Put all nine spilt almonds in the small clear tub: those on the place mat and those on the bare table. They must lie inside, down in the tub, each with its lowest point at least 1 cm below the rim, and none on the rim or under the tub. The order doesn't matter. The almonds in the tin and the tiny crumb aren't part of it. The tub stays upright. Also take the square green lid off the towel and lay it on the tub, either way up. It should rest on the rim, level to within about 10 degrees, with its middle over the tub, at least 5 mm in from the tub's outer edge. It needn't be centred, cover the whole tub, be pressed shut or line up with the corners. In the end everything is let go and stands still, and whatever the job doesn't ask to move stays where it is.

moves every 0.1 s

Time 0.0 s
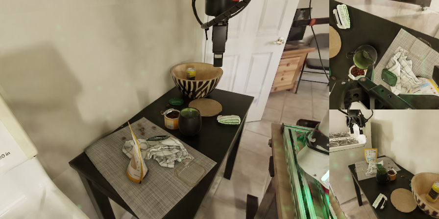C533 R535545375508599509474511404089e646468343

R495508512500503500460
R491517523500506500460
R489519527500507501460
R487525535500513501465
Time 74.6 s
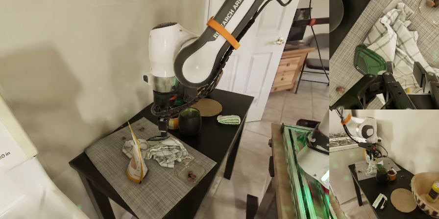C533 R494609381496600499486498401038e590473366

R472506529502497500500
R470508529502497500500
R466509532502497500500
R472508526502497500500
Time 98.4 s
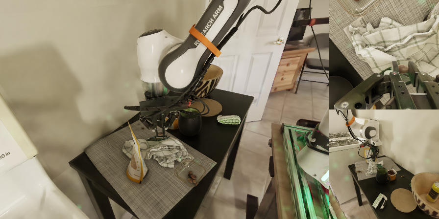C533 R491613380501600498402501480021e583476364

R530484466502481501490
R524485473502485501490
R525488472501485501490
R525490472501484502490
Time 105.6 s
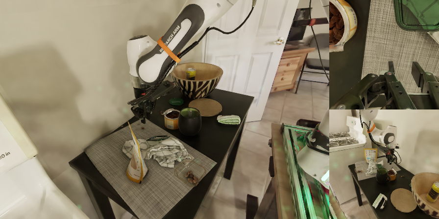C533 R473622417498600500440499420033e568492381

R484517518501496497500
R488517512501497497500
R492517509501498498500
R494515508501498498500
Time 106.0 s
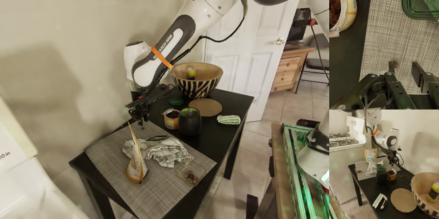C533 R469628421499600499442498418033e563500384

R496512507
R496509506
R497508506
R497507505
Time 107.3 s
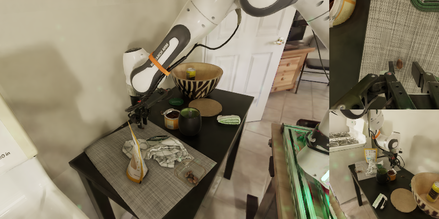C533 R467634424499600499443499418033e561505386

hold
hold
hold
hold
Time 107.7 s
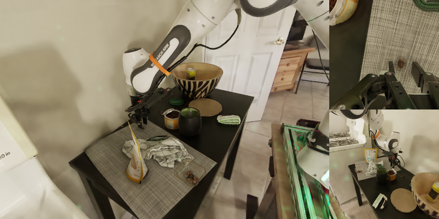C533 R467634424500600500444500417033e561505386

R500502499
R498505500
R498506501
R498508501
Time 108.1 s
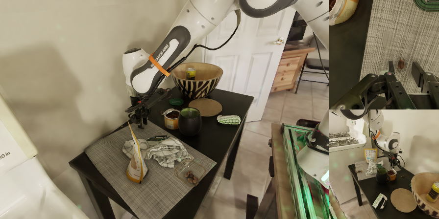C533 R467635424500600500444500417033e560506386

R498509500
R498509500
R498509500
R498509501
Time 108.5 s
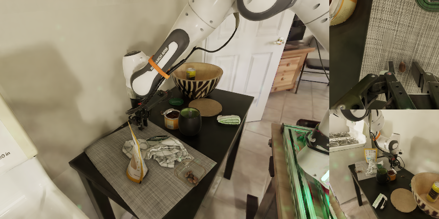C533 R468637424501600499444500417033e560507387

R498509501
R497509501
R497509501
R500500500500500500500
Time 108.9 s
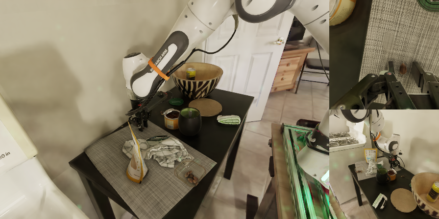C533 R468639424501600499444500417033e559508387

hold
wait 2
R500500500500500500467
R500500500500500500467
R501500500500500500471
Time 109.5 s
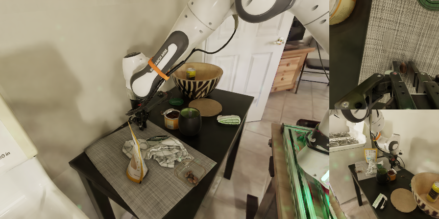C533 R467638424501600499444500417016e559508387

R501501499500500500480
R501501499500500500489
R501501499500500500491
R501501499500500500491
R505480492500501500491
R510460485
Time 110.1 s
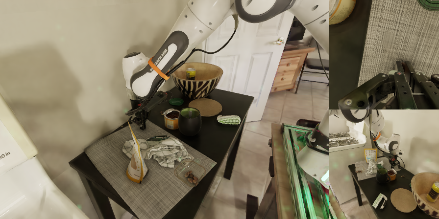C533 R467638424501600499444500417010e560507386

R522448468500504500491
R534441453500506500491
R533454457499506500491
R536463457499506500491
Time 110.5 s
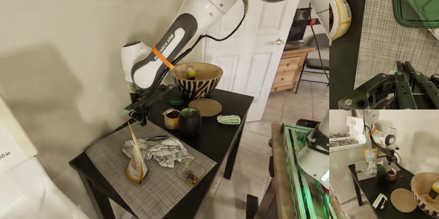C533 R471626415502600500442501419010e565496381

R537471460499506500491
R537474459499507501491
R529479466499506502491
R527477465499506503491
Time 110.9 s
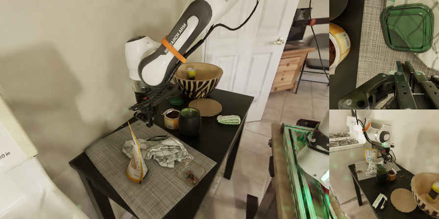C533 R479620405504600500439502421010e571488376

R527476463499506503491
R529475459499507503491
R524478466499506504491
R525479464499506504491
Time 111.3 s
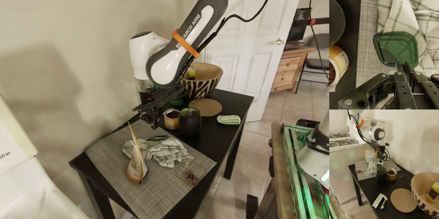C533 R485616396504600500436503423010e576482371

R526480462499507504491
R529480458500508504491
R523482465500506504491
R524484463499506504491
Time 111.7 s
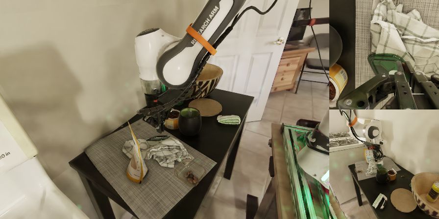C533 R491613386504600500433503426010e582477367

R525486462499506504491
R528487458499507504491
R523489466499506504491
R523491464499507504491
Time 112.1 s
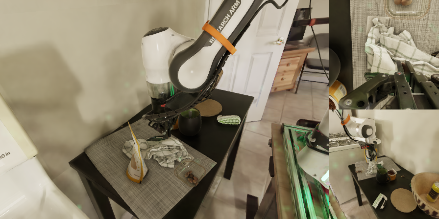C533 R497611376504600500430503428010e588473363

R524494462499507504491
R526496458499508504491
R521496465499506504491
R520504467499506504491
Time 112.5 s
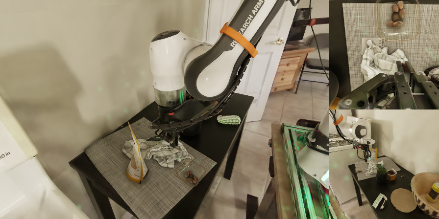C533 R503612365504600500427503431010e591471360

R518511468499507504491
R518519466499508504491
R514515473499506504491
R509523479500505504491
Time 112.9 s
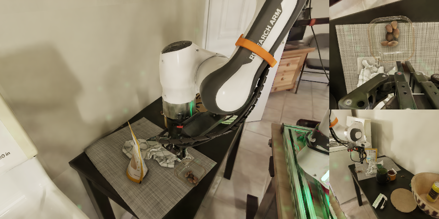C533 R509617357503600500424502435010e591471358

R504532485500504503491
R501541488500504503491
R499535491500503503491
R498530494500502502491
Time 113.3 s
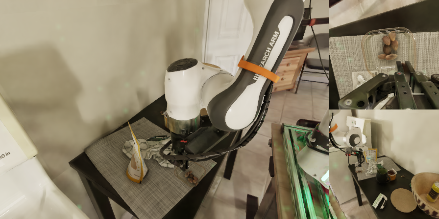C533 R510627353503600500423502436010e585474358

R496524497500502502491
R494516499500502503491
R492512500500502503491
R492506500500502503514
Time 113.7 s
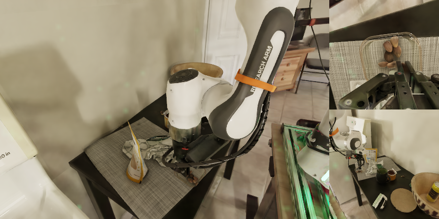C533 R511633353503600500422502437010e581477359

R492503499500501503508
R500483499500501503508
R509466499500501503500
R509466499500501503500
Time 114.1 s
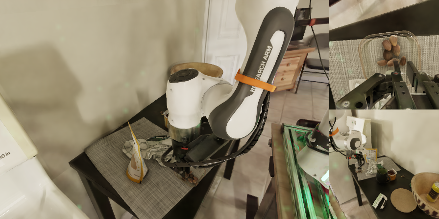C533 R511631353502600500423501437018e582476358

R511470499
R511479499
R510486500
R506491500
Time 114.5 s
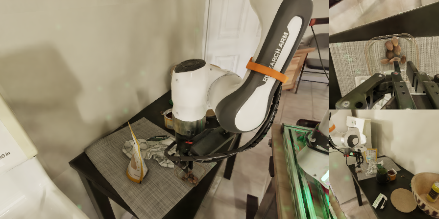C533 R513626352501600500422501438018e588473357

R502495501
R499497501
R498500501
R498501500
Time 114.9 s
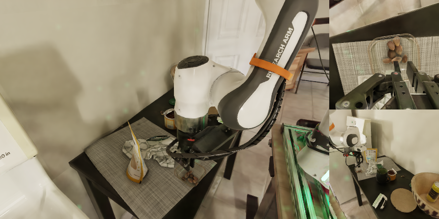C533 R514624353500600500422500438018e590472357

R498501500
R498501499
R498501499
R498501499
R498501500
R498501500
R498501500
R498501500
R498501500
R498501500
R498502500
R499502500
R499502500
R499502500
hold
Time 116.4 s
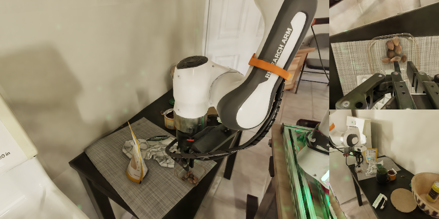C533 R514624353500600500422500438018e589472358

hold
hold
hold
hold
hold
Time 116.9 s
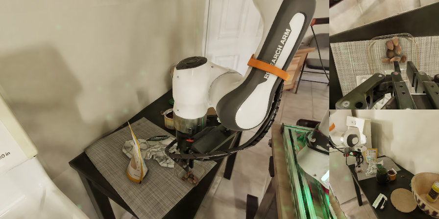C533 R513625353500600500422500438018e589472358

R495480512500502500525
R489461524500504500525
R484456535500506500521
R483457542501507501513
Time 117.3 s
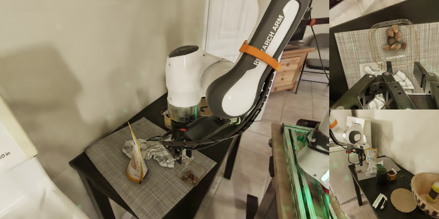C533 R509618359501600499419501441041e592471358

R485465543501507501500
R491478530500505501500
R491486530500505501500
R490491532500505500500
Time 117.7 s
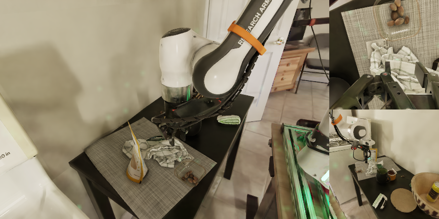C533 R506611370500600500416500446043e595470360

R487492539500506500500
R488495532500504500500
R486498534500505500500
R485501535499505500500
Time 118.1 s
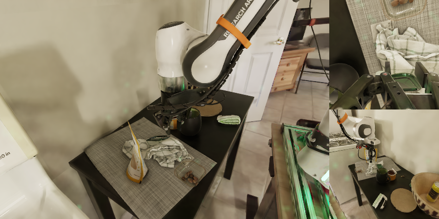C533 R502609381500600500413500451043e594471363

R484502540499506500500
R487502532499505500500
R487503535500505500500
R488504537500505500500
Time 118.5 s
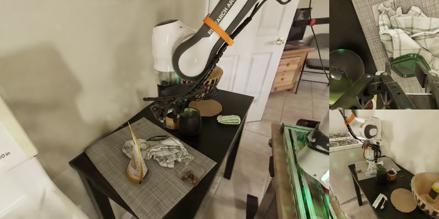C533 R499609392500600500410500457043e590472366

R487504542500506499500
R490503534499505499500
R490504535499505500500
R489505537499505500500
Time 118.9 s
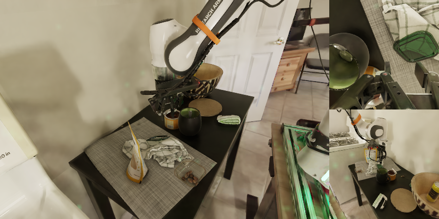C533 R497609404500600500408500462043e587475370

R489505542500506500500
R491504534500505500500
R491505536500505500500
R491505537500505500500
